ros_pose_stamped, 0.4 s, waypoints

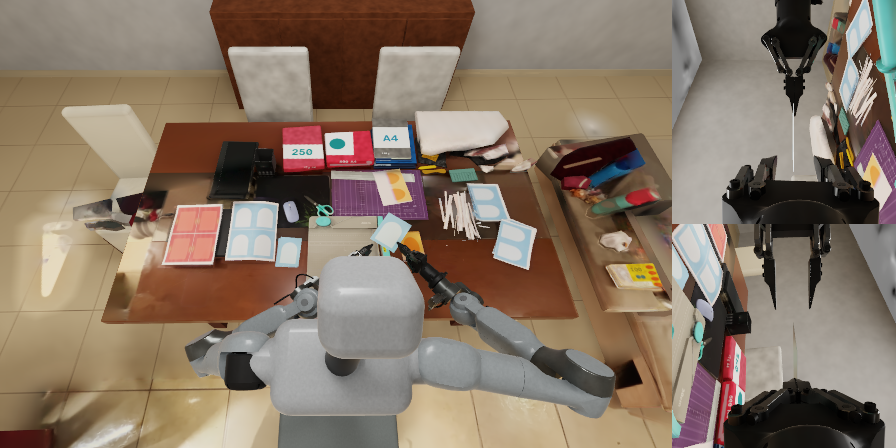R 418 -207 316, 77 64 -2, 7 -4 100, 2. L 392 -106 323, 68 -73 -8, -6 5 -100, 44. Camera -114 13 1398, 49 0 -87, 0 -100 0
right_pose: {position: {x: 0.4182, y: -0.2068, z: 0.3161}, orientation: {x: 0.329, y: 0.636, z: 0.643, w: 0.273}}
right_gripper: {position: 0.0016}
left_pose: {position: {x: 0.3919, y: -0.1063, z: 0.3233}, orientation: {x: -0.271, y: 0.684, z: -0.632, w: 0.244}}
left_gripper: {position: 0.0439}

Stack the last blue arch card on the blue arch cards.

right_pose: {position: {x: 0.4189, y: -0.2074, z: 0.3174}, orientation: {x: 0.328, y: 0.634, z: 0.644, w: 0.275}}
right_gripper: {position: 0.0000}
left_pose: {position: {x: 0.4251, y: -0.1432, z: 0.3200}, orientation: {x: -0.271, y: 0.683, z: -0.633, w: 0.244}}
left_gripper: {position: 0.0444}
